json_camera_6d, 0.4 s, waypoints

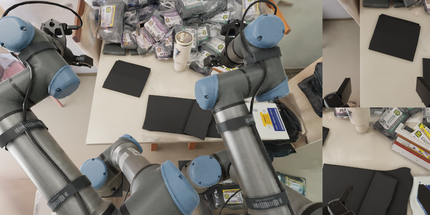R 230 -163 709, -2 3 100, 100 -2 2, 88. L -321 -162 693, 0 -1 100, 100 0 0, 88. Camera 964, 1 -46 -89
{"right": {"position": [0.230, -0.163, 0.709], "rotation": [-0.023, -0.999, 0.027, 1.000, -0.022, 0.022], "gripper": 0.088}, "left": {"position": [-0.321, -0.162, 0.693], "rotation": [-0.005, -1.000, -0.013, 1.000, -0.005, 0.003], "gripper": 0.088}}

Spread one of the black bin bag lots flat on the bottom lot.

{"right": {"position": [0.335, -0.110, 0.731], "rotation": [0.072, -0.991, 0.116, 0.997, 0.073, 0.002], "gripper": 0.061}, "left": {"position": [-0.196, -0.125, 0.735], "rotation": [0.087, -0.992, 0.096, 0.996, 0.086, -0.021], "gripper": 0.074}}
